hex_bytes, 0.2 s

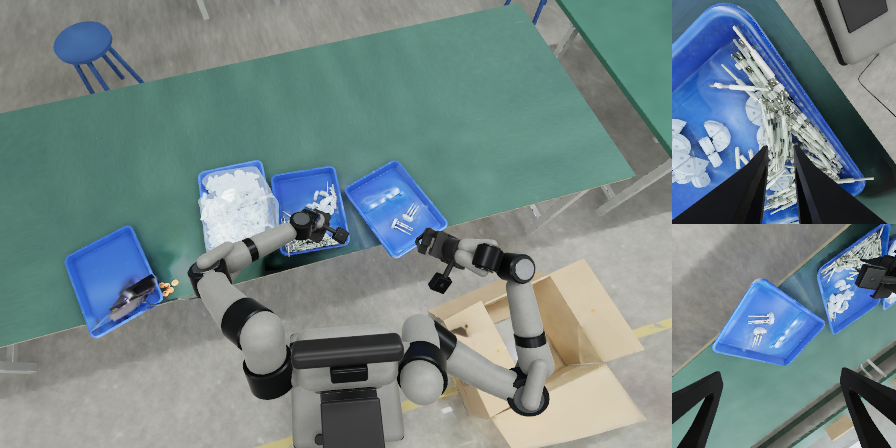R 248 969 344, -30 87 40, -89 -41 22, 89. L -76 1209 472, 2 100 0, -43 1 -90, 20. Camera 1284, -1 92 39, 100 1 0

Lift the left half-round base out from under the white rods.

80B7EA80F7D382885C0247FA7E883D800800800C40
